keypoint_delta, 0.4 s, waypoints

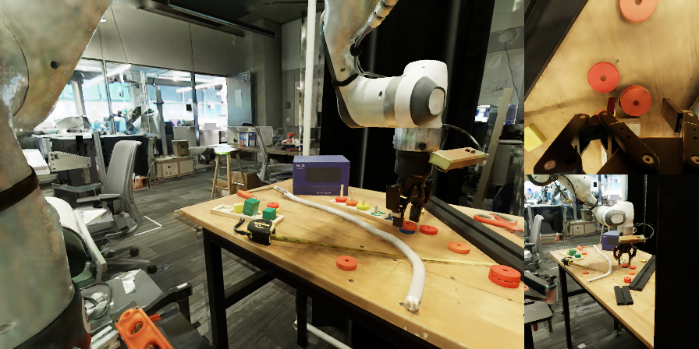R 335 240 573, -1 100 1, -88 -1 -47, 54. Camera 267, 0 21 98, 100 2 0

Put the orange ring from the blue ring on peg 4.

R503502500501500499502500497
